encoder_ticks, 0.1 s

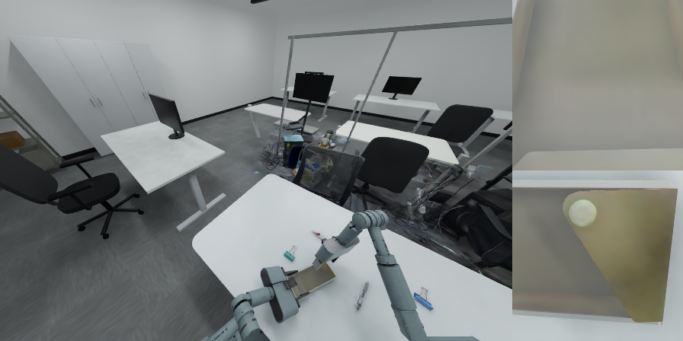R joints 139 -76 -96 -96 25 121 -8, 462 -305 79, -4 11 -99, 35 -93 -12, 88. L joints -99 -103 150 -90 2 39 19, 395 -188 33, 29 -78 -55, -94 -35 0, 75. Base. Camera 212 1 797, 79 0 -62, 0 -100 0
3630,1180,955,957,2334,3430,1955,88,917,879,3753,1020,2075,2493,2261,75,0,0,2048

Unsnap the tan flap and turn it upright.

3627,1180,955,958,2334,3426,1955,87,916,879,3753,1023,2074,2491,2262,34,0,0,2048
